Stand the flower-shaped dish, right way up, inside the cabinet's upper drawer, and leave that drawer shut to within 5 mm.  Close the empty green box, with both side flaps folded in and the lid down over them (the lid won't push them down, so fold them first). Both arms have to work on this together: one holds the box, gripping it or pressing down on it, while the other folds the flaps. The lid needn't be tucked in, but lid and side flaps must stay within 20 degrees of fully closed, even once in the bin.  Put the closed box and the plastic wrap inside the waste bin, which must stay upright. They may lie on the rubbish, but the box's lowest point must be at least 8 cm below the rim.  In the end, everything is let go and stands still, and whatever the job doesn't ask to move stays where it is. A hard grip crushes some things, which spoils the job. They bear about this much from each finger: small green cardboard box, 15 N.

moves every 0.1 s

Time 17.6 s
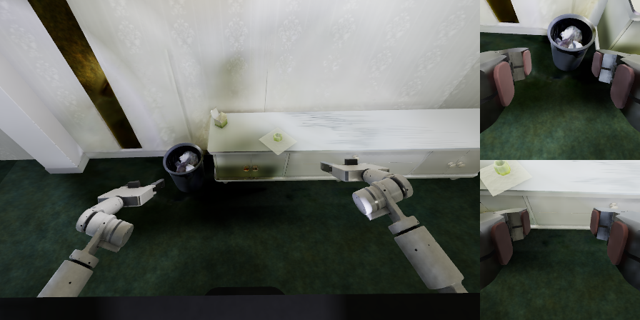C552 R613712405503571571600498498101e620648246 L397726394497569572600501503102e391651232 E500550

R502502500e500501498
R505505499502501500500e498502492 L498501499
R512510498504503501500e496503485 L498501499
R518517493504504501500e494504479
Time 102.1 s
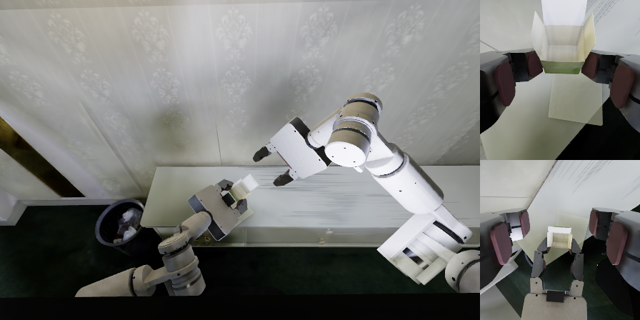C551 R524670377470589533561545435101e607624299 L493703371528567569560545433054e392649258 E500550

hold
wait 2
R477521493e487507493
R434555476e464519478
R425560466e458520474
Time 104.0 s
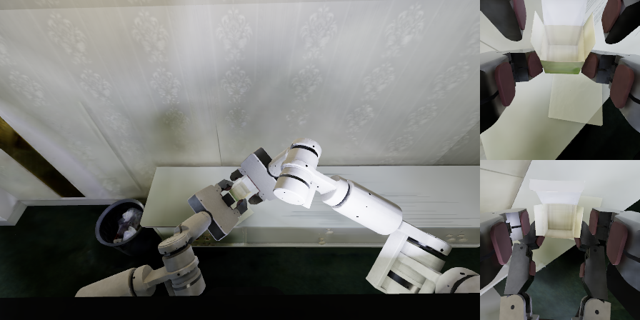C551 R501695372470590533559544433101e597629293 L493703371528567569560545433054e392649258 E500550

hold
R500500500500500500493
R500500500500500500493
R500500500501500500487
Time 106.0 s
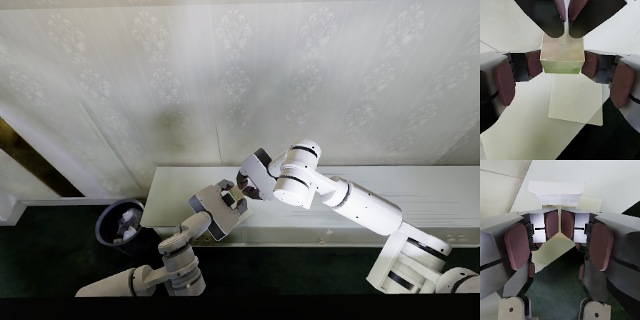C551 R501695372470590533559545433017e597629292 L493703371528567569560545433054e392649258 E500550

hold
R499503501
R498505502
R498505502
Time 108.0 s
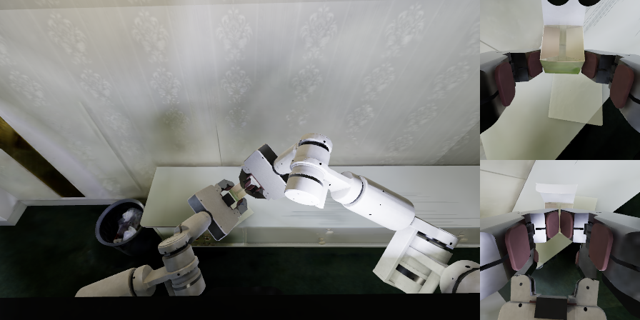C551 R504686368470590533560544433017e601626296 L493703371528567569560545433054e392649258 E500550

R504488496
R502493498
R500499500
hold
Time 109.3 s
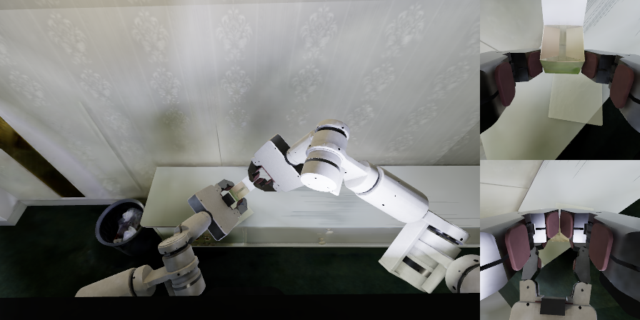C551 R513682373470590533560544433017e606624298 L493703371528567569560545433054e392649258 E500550

R510500508
R510501509
R511501509
R509500508
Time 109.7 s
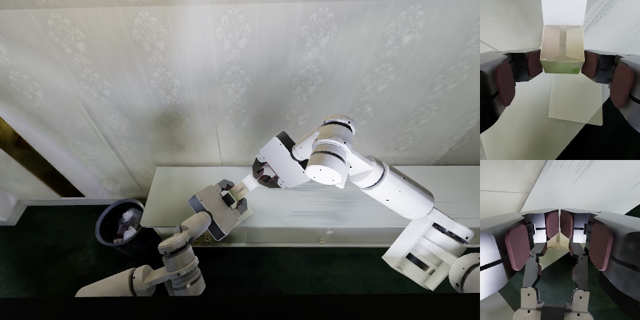C551 R517682376470590533560544433017e609624299 L493703371528567569560545433054e392649258 E500550

R507503509e500501500
R507505510e500501499
R507506509
R506505507
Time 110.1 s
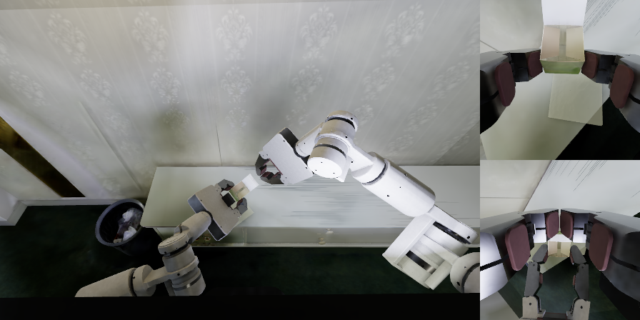C551 R520683381470589533560545433017e610624299 L493703371528567569560545433054e392649258 E500550

R502508506
R498511506
R497512505
R497511503
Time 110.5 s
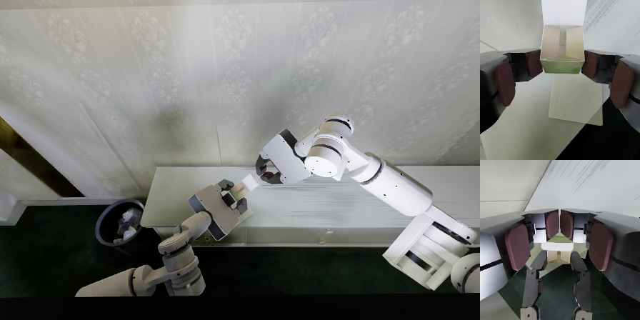C551 R520687383470589533559545433017e610624298 L493703371528567569560545433054e392649258 E500550

R494507498
R491504494
R489503492
R492502494
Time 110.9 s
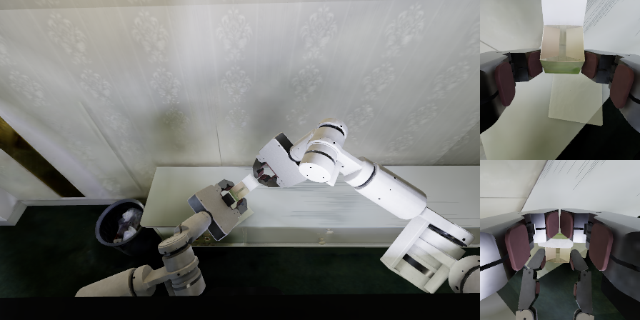C551 R517689382471590533559544433017e608625297 L493703371528567569560545433054e392649258 E500550

R492500493
R491499491
R489499490
R491500492
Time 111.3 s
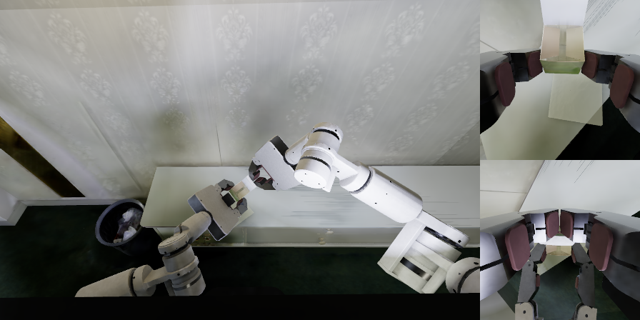C551 R513689378470589533559545433017e606626297 L493703371528567569560545433054e392649258 E500550

R491501493
R489501492
R489502491
R491502492
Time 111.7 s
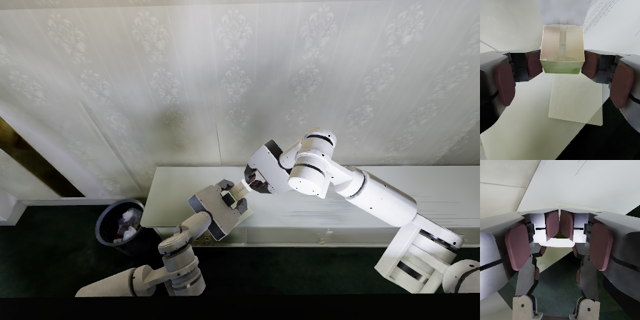C551 R509690376470589533559545433017e603626296 L493703371528567569560545433054e392649258 E500550

R491504494
R489506495
R488507494
R491506495
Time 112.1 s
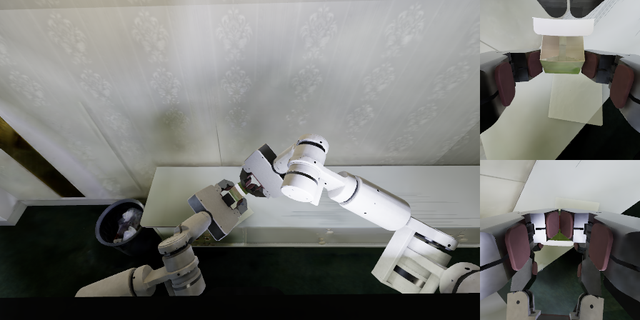C551 R505691373470590533559545433017e600627295 L493703371528567569560545433054e392649258 E500550

R492508498
R492511500
R493510499
R495507500e500497504
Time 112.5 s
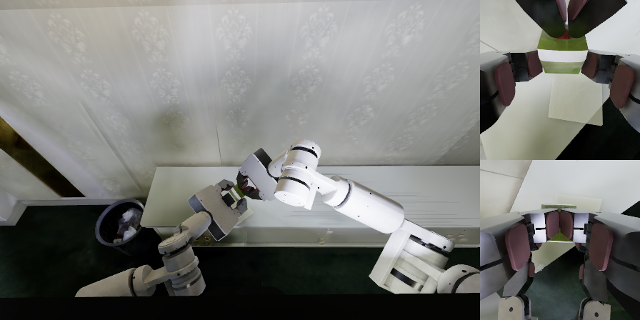C551 R501695372470590533559545433017e599628294 L493703371528567569560545433054e392649258 E500550

R497506501e501496505
R498503500
hold
R503495499500500500505
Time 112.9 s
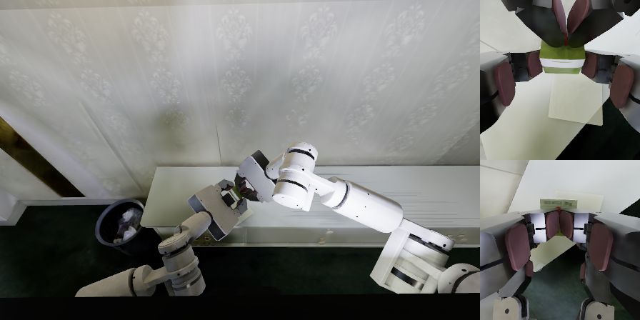C551 R500696371470590533559544433019e599627295 L493703371528567569560545433054e392649258 E500550

R505490498500500500505
R506488497
R503493499
R503493499500500500527
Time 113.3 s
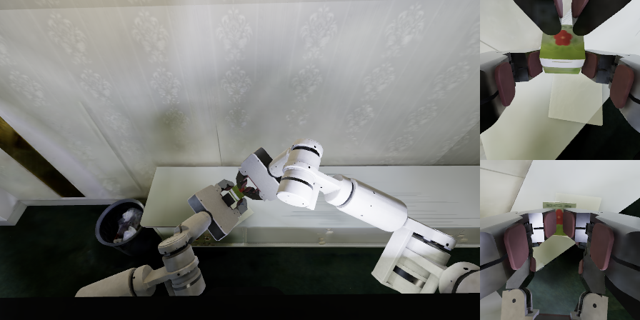C551 R502693371470590533560545433031e600627295 L493703371528567569560545433054e392649258 E500550

R506489498500500500526
R505491499500500500507
R505491499500500500527
R506489499500500500530
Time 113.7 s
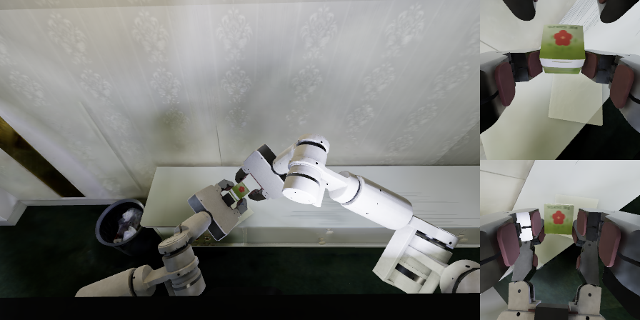C551 R504688370470590533560544433070e601626296 L493703371528567569560545433054e392649258 E500550

R505492500500500500508
R505492499500500500526
R506490498500500500529
R504492499500500500509
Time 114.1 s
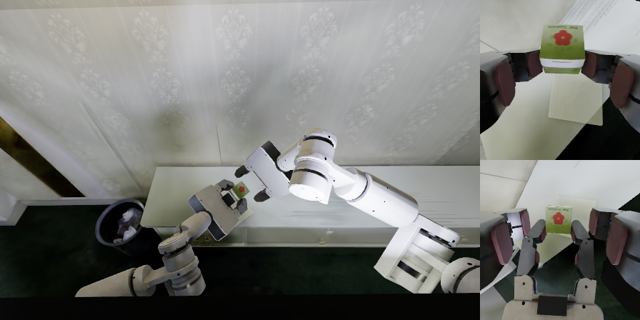C551 R506685369470590533560544433101e602625297 L493703371528567569560545433054e392649258 E500550

R501497500
hold
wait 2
R510506507502499498500e507502498
R536520523508497493500e524505493
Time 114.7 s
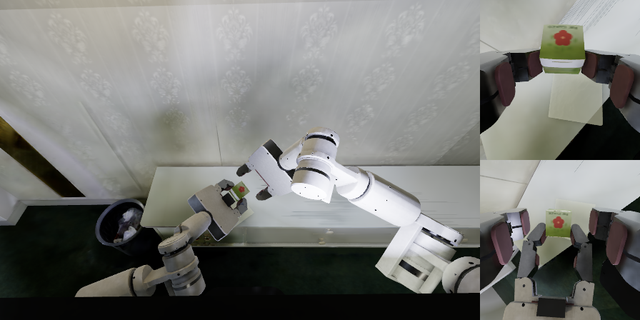C551 R510685373472589536562545436101e606625296 L493703371528567569560545433054e392649258 E500550

R568535538515493486500e545508486
R596547542518488478500e561507478
R611553534519484473500e570504471
R613552518517479470500e573498464
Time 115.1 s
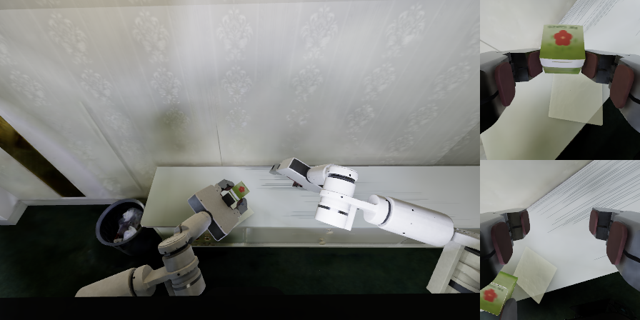C551 R551703390491582556587534464101e630627287 L493703371528567569560545433054e392649258 E500550

R604550498512475469500e568492462
R587544485508476472500e559488464
R565536478504480478500e544487471
R541522483501488486500e526490482
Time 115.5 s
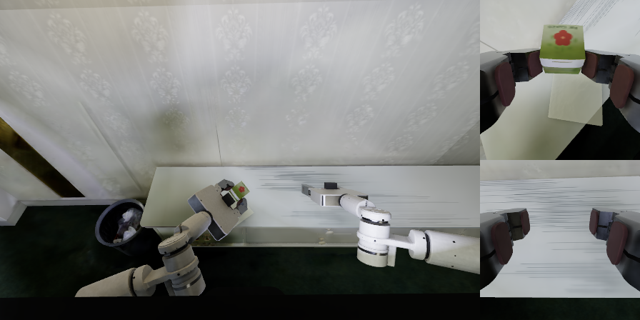C551 R584720385502577564600501496101e653623273 L494703371528567569559545433054e392649258 E500550

R516510492500496495500e509496494
R502502499
hold
hold
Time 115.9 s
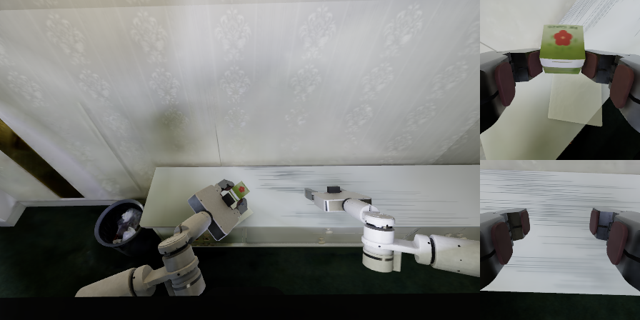C551 R586721383502577564600499499101e655622272 L494703371528567569560545433054e392649258 E500550

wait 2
L491505502499497499500e498500498
L466517507496490497500e491501494
L434532513492482495500e482501489
L404543515490474493500e474500484
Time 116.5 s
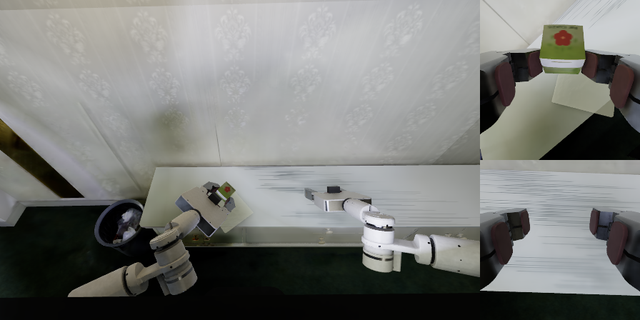C551 R586721383502577564600499499101e655622272 L473712375518571568575535444054e386649254 E500550

L381546513490468492500e469498480
L365544508491465491500e466496478
L357537503493463491500e465494476
L357527497496463492500e467492478
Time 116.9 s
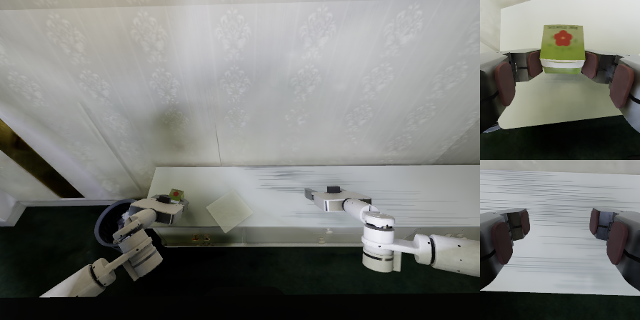C551 R586721383502577564600499499101e655622272 L415730378492578562598518489054e373647245 E500550

L369516493499467493500e469491479
L388507490500472495500e475491482
L414501491501478497500e482493488
L450499495501488498500e489495492
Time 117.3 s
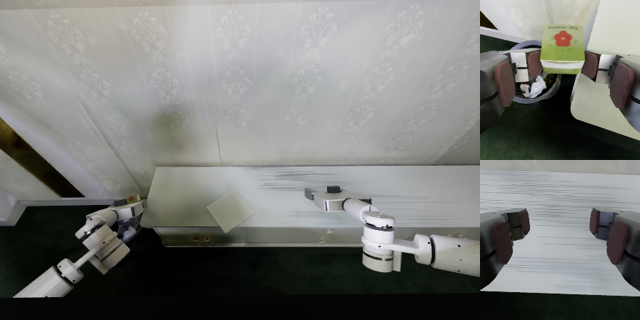C551 R585721383502577564600499499101e655622272 L372732375475579556596510527054e363644238 E500550

L481500497501496499500e495498496
L496500499
hold
hold
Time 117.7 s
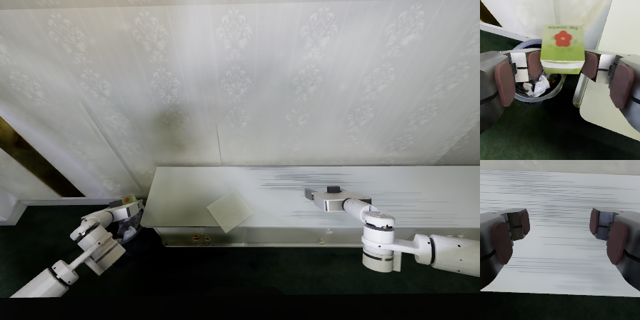C551 R586721383502577564600499499101e655622272 L370733374475579556595509529054e362644237 E500550

hold
L498502501e501501503
L493507505499498500500e503501507
L485515509499495500500e505502513
L478521513500493500500e506502517
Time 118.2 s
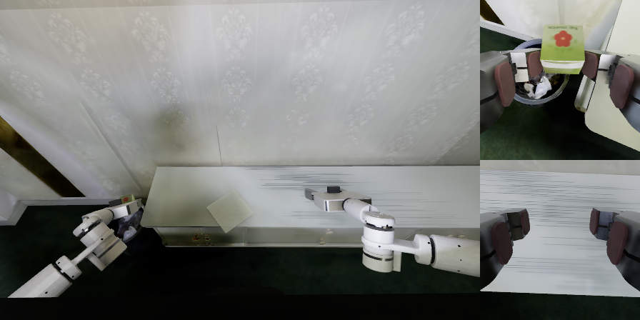C551 R586721383502577564600499499101e655622272 L365737377473579554594509534054e363644241 E500550

L472525515500491500500e508502520
L468529515499490499500e510501525
L465532515499488498500e511500528
L463533512499487498500e512499530
